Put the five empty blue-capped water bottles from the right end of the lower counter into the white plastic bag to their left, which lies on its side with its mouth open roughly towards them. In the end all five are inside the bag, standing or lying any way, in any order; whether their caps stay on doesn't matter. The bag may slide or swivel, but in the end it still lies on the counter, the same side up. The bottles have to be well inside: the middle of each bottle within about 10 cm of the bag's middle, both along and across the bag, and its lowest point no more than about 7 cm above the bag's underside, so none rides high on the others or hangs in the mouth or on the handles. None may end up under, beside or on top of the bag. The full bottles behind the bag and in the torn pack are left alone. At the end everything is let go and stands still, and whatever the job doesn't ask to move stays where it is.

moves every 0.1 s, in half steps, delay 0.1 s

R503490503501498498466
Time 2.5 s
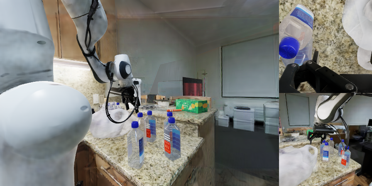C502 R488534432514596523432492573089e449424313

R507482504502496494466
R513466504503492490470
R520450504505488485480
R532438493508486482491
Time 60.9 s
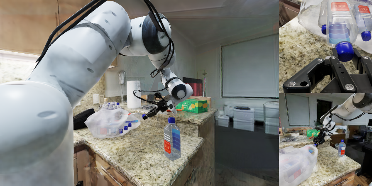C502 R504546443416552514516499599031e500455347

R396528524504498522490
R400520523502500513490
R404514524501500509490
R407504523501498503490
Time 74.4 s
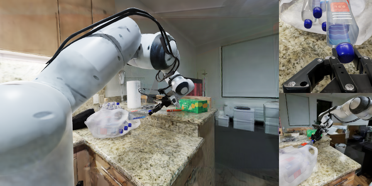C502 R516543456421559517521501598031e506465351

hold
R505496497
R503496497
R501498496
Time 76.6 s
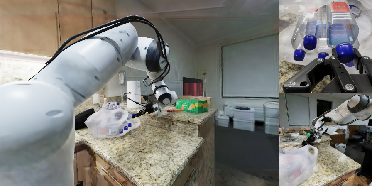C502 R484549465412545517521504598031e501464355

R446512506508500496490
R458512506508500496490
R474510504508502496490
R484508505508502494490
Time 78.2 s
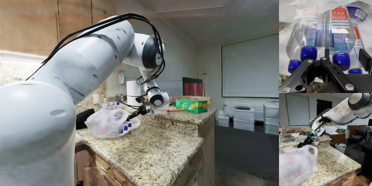C502 R473552466413546518521501598056e498461355

hold
hold
hold
hold
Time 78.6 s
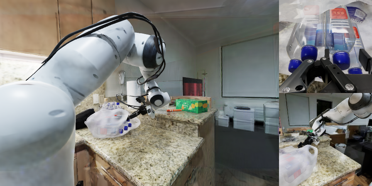C502 R474552466413546518521500598056e498461355

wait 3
R509496499
R518492497
R543478490499500497500
R566466483498498493500
R604450464496498486500
R632442441493494477500
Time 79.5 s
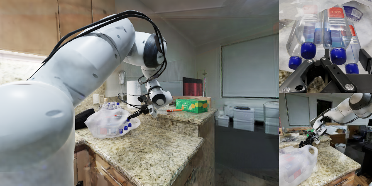C502 R479550466414547521523499597056e499460353

R636442430489494474500
R626444427488494473500
R592458441488496479500
R565472453488496484500
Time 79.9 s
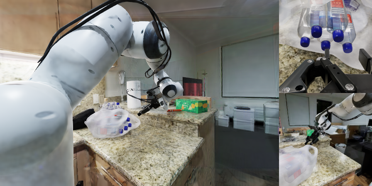C502 R501541457420557521523496597056e500455348

R533488468488496490500
R515498480489494494500
R507502485489494496500
R504502487490496497500
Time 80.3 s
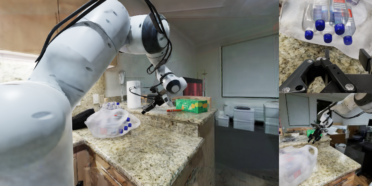C502 R504539455422560520522496597056e499453346

R506500487490496497500
R506500489490496497500
R505500491492496498500
R505500497494498498500
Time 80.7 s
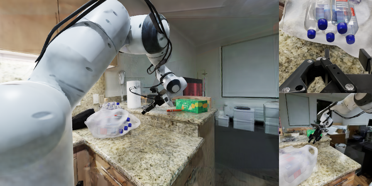C502 R505539453422561518521499598056e499453346

hold
hold
hold
hold
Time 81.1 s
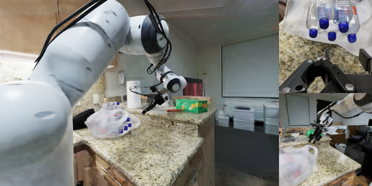C502 R505539453423562516521501598056e499453347

hold
hold
hold
hold
hold
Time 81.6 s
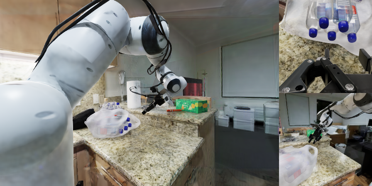C502 R505540453423562516521501598056e499454347

hold
hold
hold
hold
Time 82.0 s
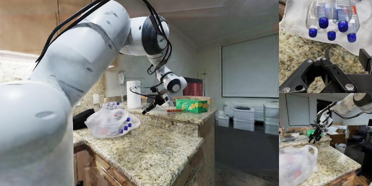C502 R505540453423562516521501598056e499454347

hold
hold
hold
hold
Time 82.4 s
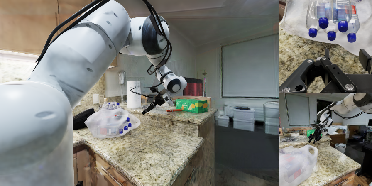C502 R505539453423562516521501598056e499454347

hold
hold
hold
hold
